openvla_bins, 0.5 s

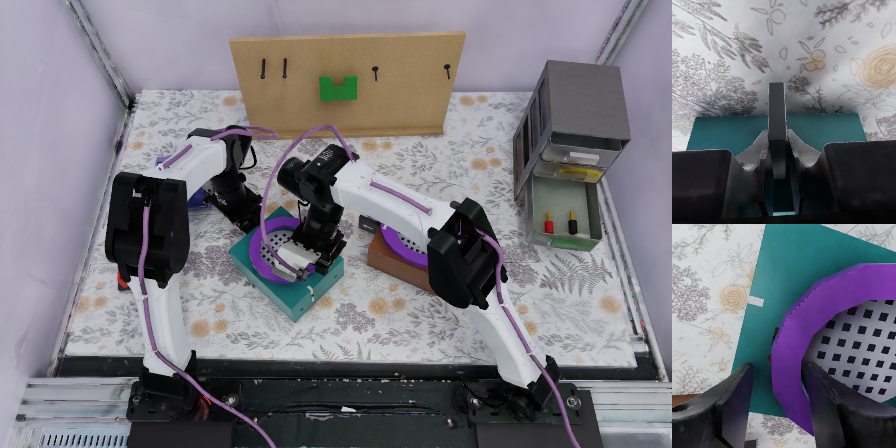R -42 73 965, -26 77 58, -89 -42 16, 40. L -179 15 1068, 3 53 85, 68 -63 37, 10. Camera 972, -2 -50 -87

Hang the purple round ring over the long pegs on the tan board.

128 129 128 128 128 127 117 128 128 128 128 128 128 0
